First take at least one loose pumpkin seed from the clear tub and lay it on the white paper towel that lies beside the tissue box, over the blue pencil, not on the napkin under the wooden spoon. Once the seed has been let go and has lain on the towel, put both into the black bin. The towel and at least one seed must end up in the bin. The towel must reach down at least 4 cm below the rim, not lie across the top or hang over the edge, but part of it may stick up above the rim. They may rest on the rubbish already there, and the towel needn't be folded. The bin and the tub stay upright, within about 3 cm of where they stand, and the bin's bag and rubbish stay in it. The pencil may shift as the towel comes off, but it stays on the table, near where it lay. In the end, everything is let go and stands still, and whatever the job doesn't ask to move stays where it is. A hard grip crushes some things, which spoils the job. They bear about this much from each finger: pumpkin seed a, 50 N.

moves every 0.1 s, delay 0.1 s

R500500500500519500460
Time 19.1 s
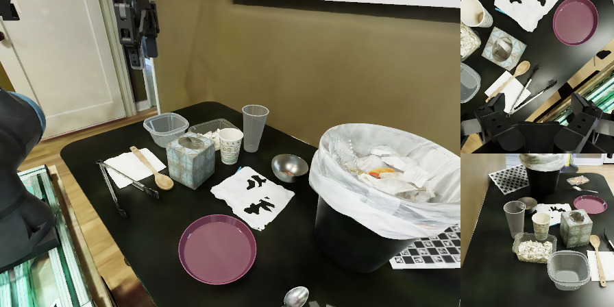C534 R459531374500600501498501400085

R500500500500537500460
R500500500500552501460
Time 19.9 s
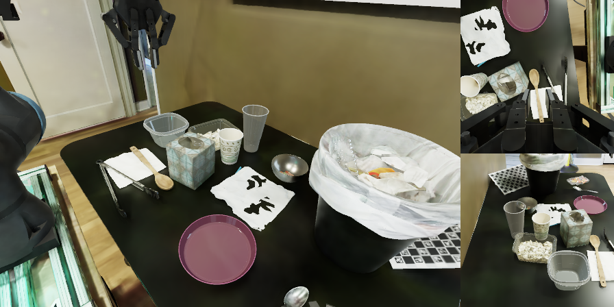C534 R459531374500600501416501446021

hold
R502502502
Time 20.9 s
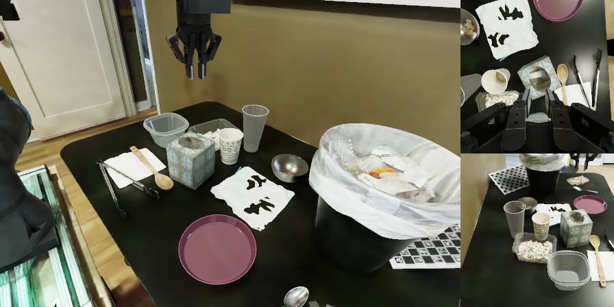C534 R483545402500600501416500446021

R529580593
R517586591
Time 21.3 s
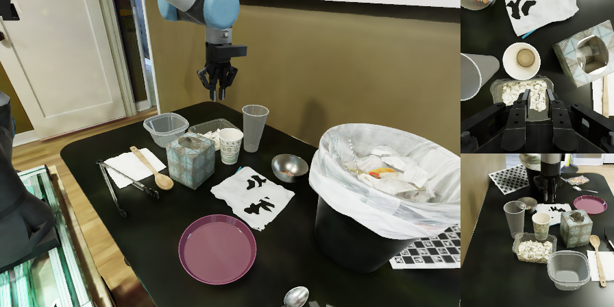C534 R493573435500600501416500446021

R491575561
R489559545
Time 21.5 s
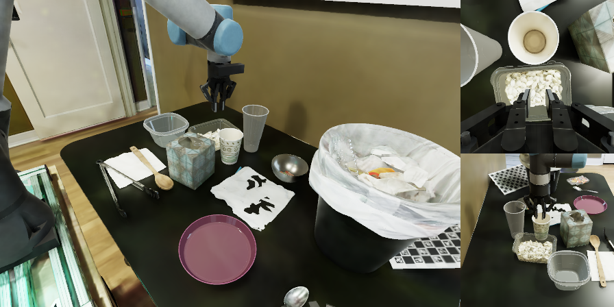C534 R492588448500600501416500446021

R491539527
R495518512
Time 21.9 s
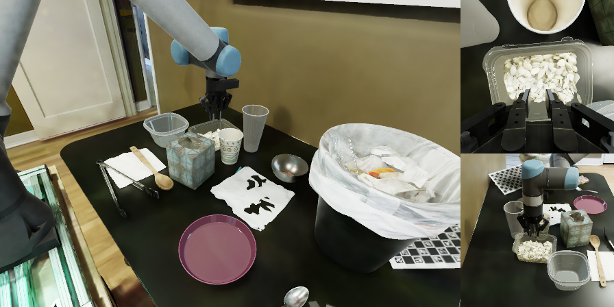C534 R490600457500600501416500446021

R499502500
R499502500
R499502500
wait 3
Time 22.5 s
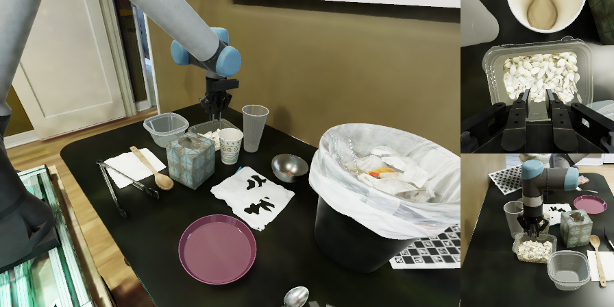C534 R490601457500600500416500446021

hold
R499518500
R497550499
R495563498
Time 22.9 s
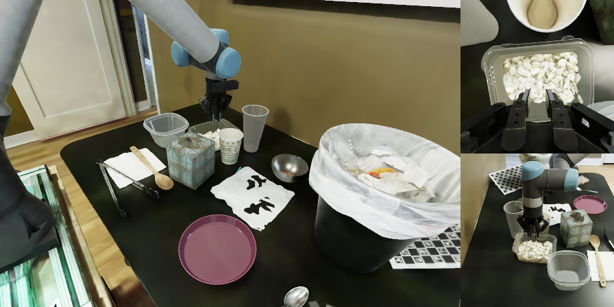C534 R490604457500600501416500446021

R496542498
R498513499
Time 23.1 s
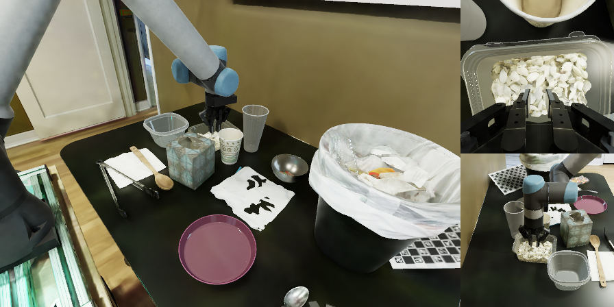C534 R489616457499600500416500446021

hold
hold
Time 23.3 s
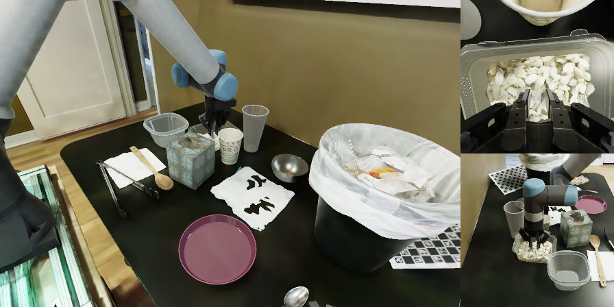C534 R488618457499600500416500446021

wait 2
R500500500
R500501500499500499500
R500502500
R500503500500499500500
R500503501
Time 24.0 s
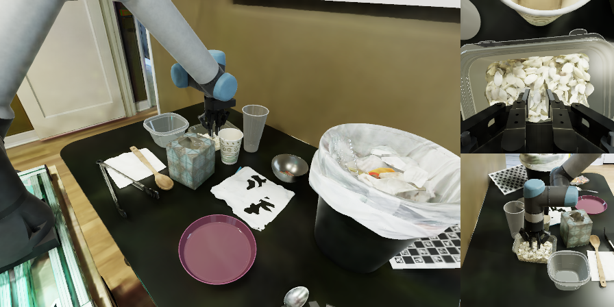C534 R488618457500600500416500446021

R500504500500498500500
R501504500
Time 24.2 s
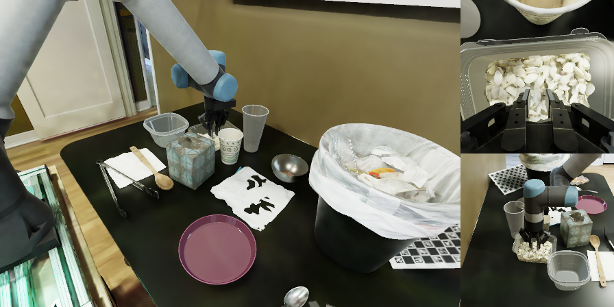C534 R488618457500600500416500445021

R501503500
hold
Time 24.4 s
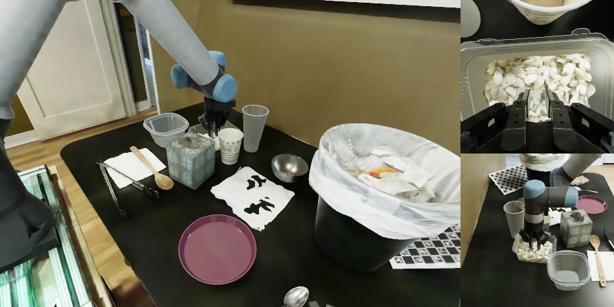C534 R488619457500600500417500444021

hold
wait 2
R501500500500500500479
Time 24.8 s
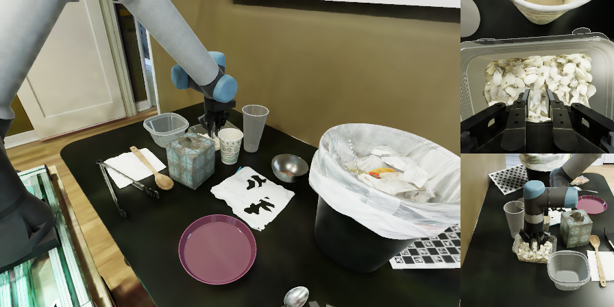C534 R488619457500600500417500444021

R501500500500500500479
R501500500500500500480
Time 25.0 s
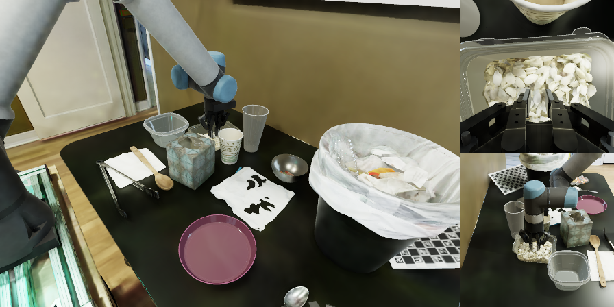C534 R488619457500600500417500444015

R500500499500500500490
R500500499500500500490
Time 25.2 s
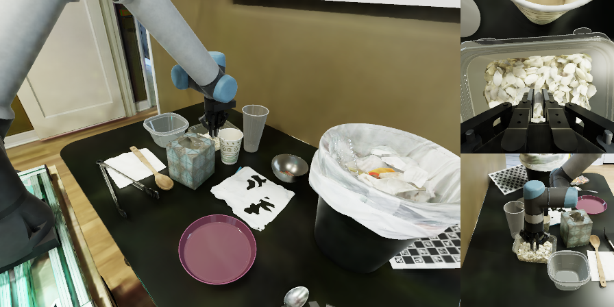C534 R488619457500600500417500444010

R500500499500500500490
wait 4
R500496500
R500492500
R500492500
R501494500
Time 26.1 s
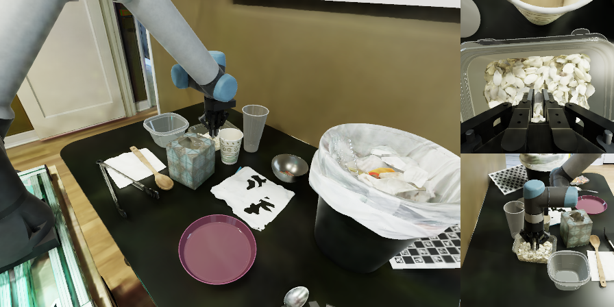C534 R488618457500600499417499444010

R501496501
R501496501
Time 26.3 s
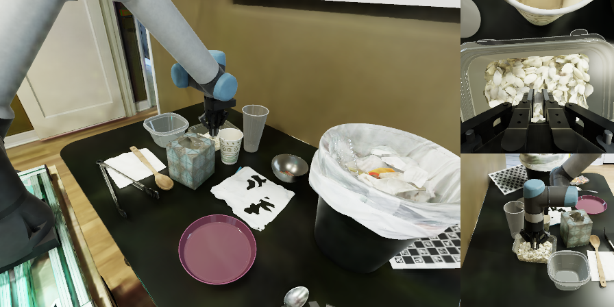C534 R488618457500600499417499444010

R501497501
hold
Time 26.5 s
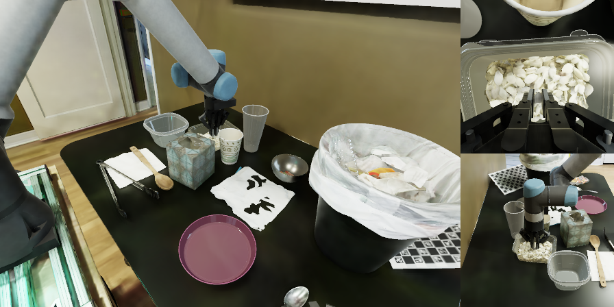C534 R488617457500600500417500444010

hold
hold
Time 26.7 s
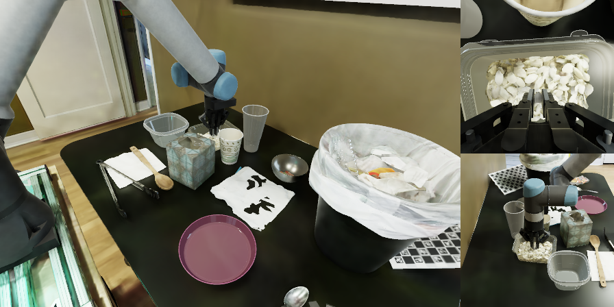C534 R488617457500600500417500444010

hold
R505489492
R516461471500497500490
R526426441500494500490
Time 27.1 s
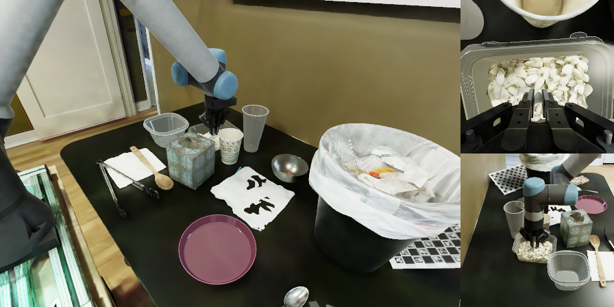C534 R489615455500600500417500444010

R528403417500491500490
R519401407500491500490
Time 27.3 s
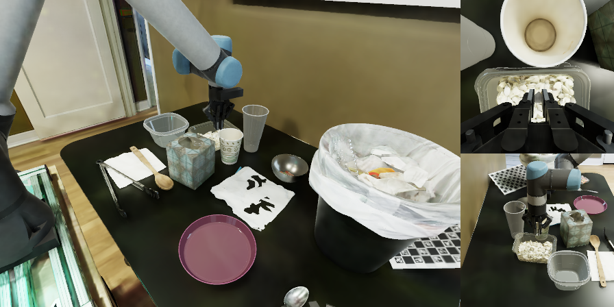C534 R494600444500600500420500441010

R508418415500492500490
R500446440500494500490
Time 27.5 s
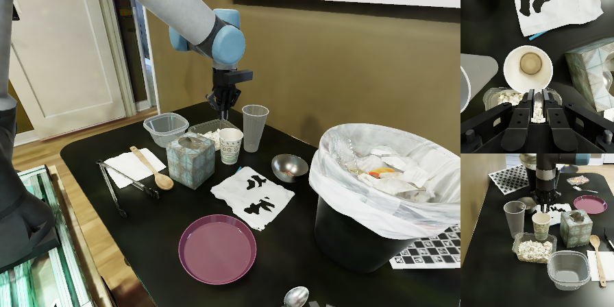C534 R498583428500600500423500436010

R498477471500497500490
R498496492
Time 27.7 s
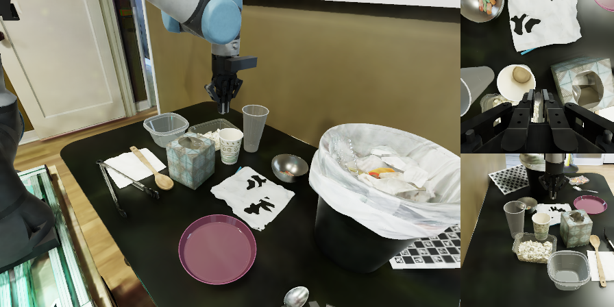C534 R498573418500600500425500434010

R499503499
R499502499
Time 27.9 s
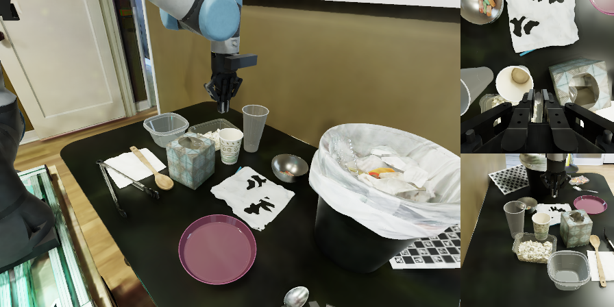C534 R498573417500600500426500433010

R499502499
R499502500
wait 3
R505508493
R517525473500498500490
R531548446500496500490
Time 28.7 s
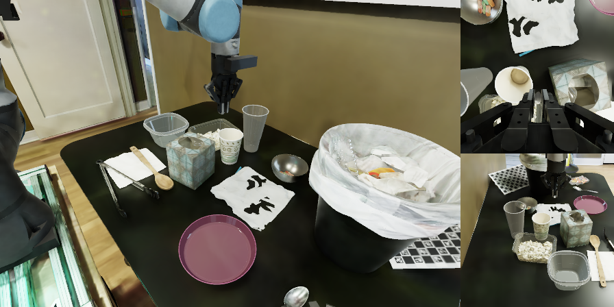C534 R499574415500600500426500433010

R537567420500494500490
R532575404500493501490
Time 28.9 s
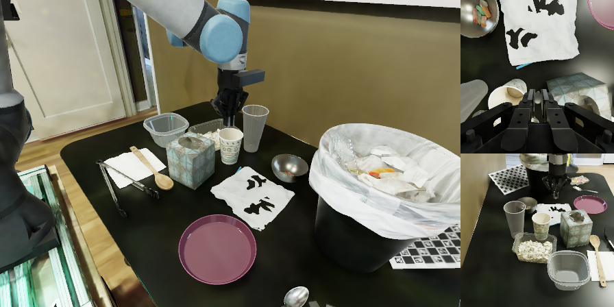C534 R505583404501600500428500431005

R520574398500492501500
R508566404500493501500
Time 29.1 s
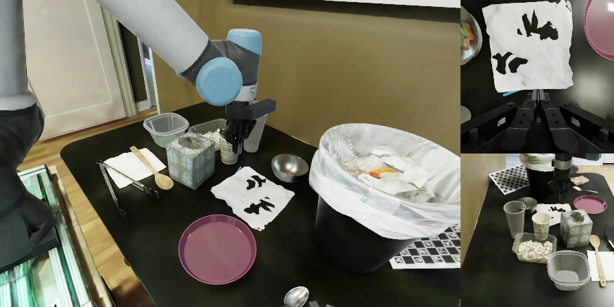C534 R511597387500600500431500428001

R500500500500500500500
R500500500500500500499
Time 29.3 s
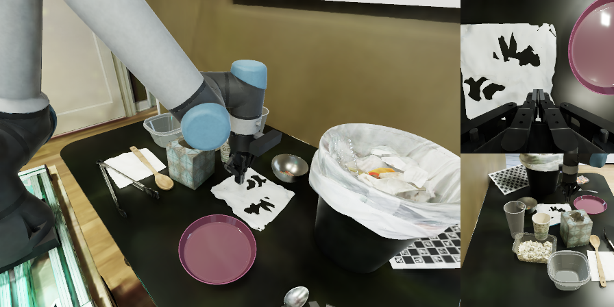C534 R512607372500600500434500425001

R501492512
R501519472
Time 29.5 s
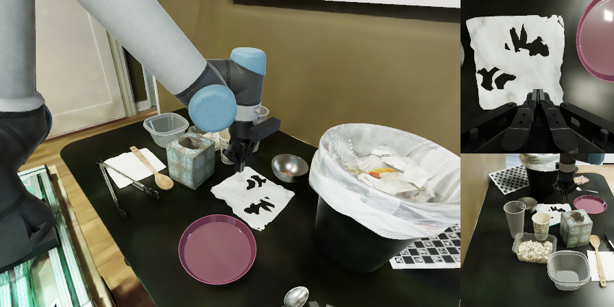C534 R512604377500600500433500426001

R502499501
hold
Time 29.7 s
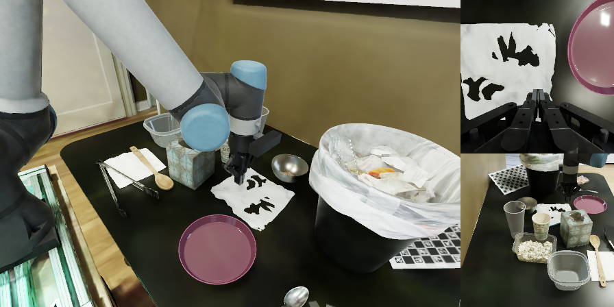C534 R512606373500600500433500425001

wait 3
R501502506501497501514
R501505511502494501508
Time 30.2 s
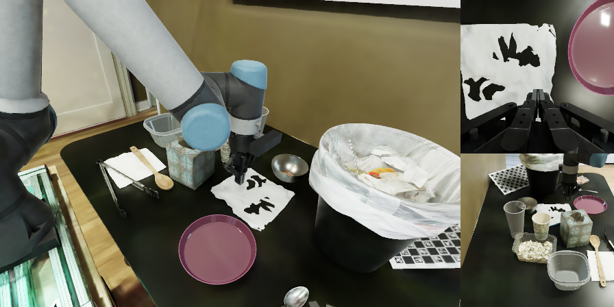C534 R512606373500600500434500425001

R502508515502491501507
R502508515502491501500
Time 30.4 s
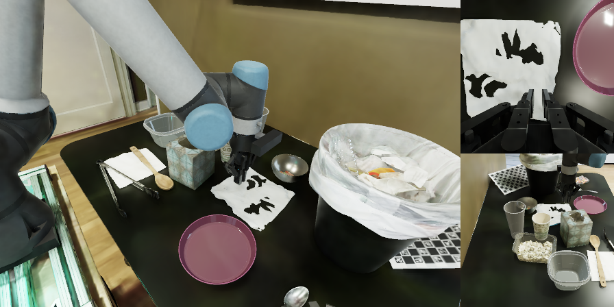C534 R512607376499600501437500423011

R502506511501494501500
R501506511502494501509
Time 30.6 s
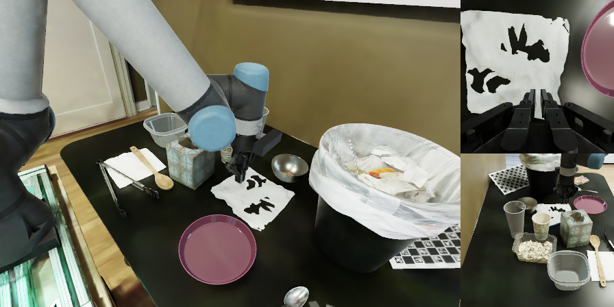C534 R513608378499600502441501419009

R501507512502493502509
R501508515503491502509
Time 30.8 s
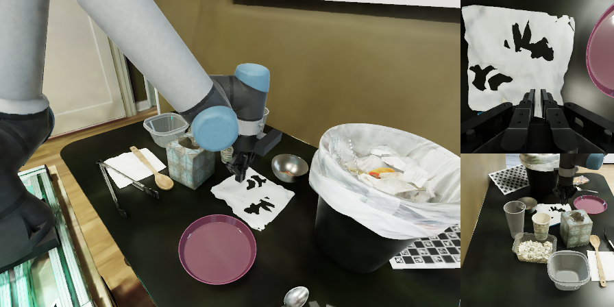C534 R513609380498600503444501417013

R502508515502491502500
R501507512502494501500
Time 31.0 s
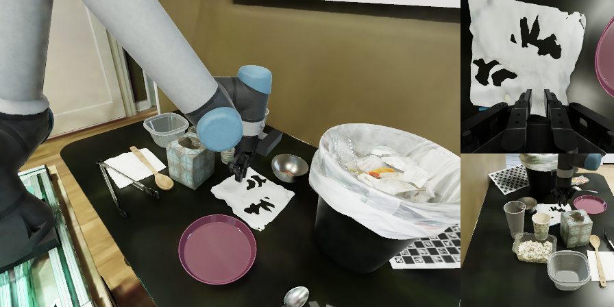C534 R513610382496600505448502415018

R502507512501493501500
R501507513502493501500
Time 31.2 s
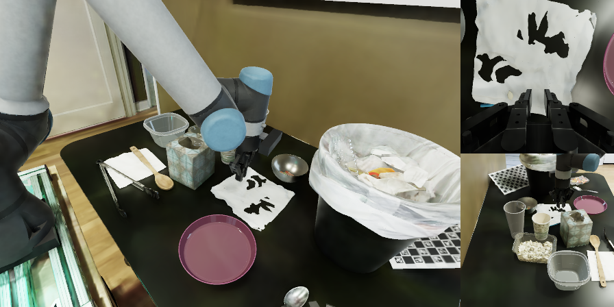C534 R514612385495600505452503413018

R502508515502491502500
R501509515502492502500
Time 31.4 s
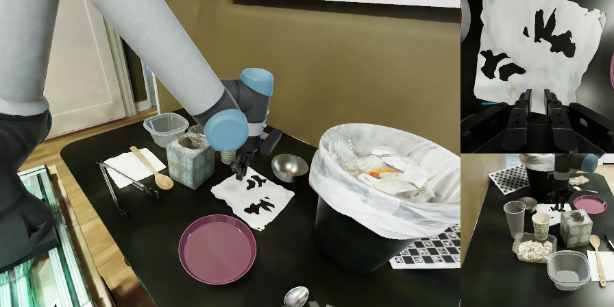C534 R514613387495600506456503410018

R501507512502493501500
R500507510502494501500
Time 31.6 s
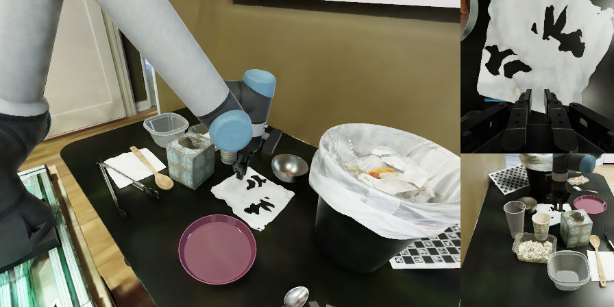C534 R514614389493599507460504408018

R501507509502494501500
R501508510501494502500
